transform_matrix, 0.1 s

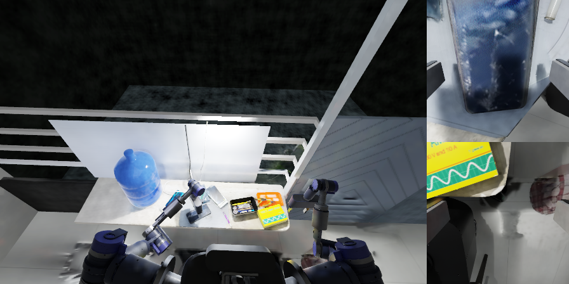R 414 -475 216, -1 0 -100, 1 -100 0, 90. L 465 181 56, -12 -6 -99, -85 -51 14, 90. Camera -116 64 1354, 70 1 -71, 3 -100 1
right matrix: 1.000 0.005 -0.010 0.414 0.005 -1.000 -0.001 -0.475 -0.010 0.001 -1.000 0.216; gripper: 0.090
left matrix: 0.510 -0.852 -0.120 0.465 -0.860 -0.506 -0.064 0.181 -0.006 0.136 -0.991 0.056; gripper: 0.090

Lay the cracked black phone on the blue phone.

right matrix: 1.000 0.005 -0.011 0.413 0.005 -1.000 -0.001 -0.475 -0.011 0.001 -1.000 0.216
left matrix: 0.508 -0.853 -0.117 0.470 -0.861 -0.504 -0.066 0.175 -0.002 0.135 -0.991 0.043
